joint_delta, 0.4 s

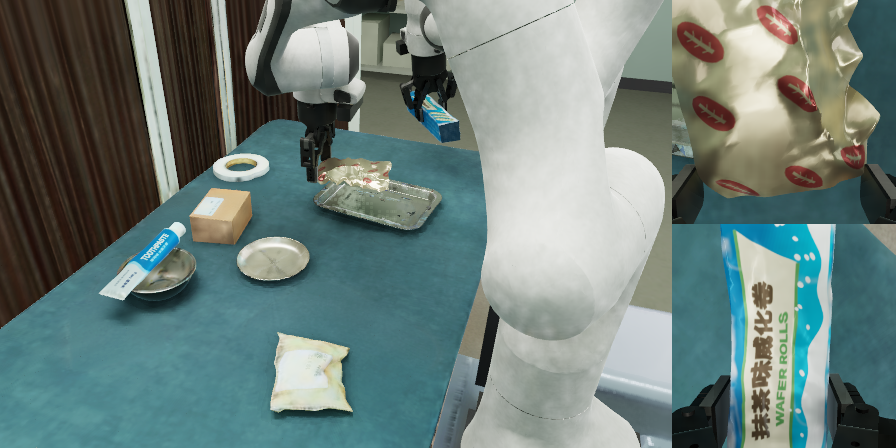R joints -14 -15 -27 -159 -31 144 -6, 281 -511 151, -9 -18 -98, -80 -57 17, 44. L joints -19 31 -29 -109 18 137 75, 444 -215 120, 1 -6 -100, -5 100 -6, 77. Camera 64 739 637, 29 -79 -54, -94 -34 0

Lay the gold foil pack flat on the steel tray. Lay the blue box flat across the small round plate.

R504500502500501499501471 L409609494644548439548478
